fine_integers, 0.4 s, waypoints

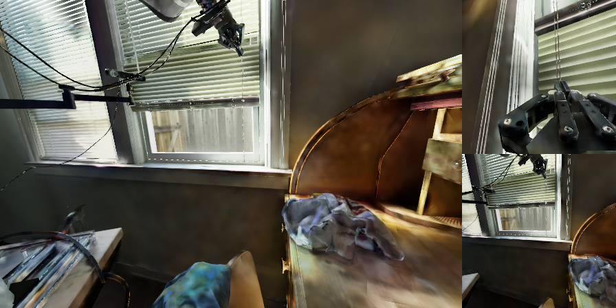R 624 422 592, 63 42 -65, -56 83 -1, 5. Camera 409 -276 316, 21 96 -20, 97 -22 -6
62405,42235,59159,-6721,21981,3011,471

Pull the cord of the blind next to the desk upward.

62252,42024,59138,-6721,21981,3011,3284
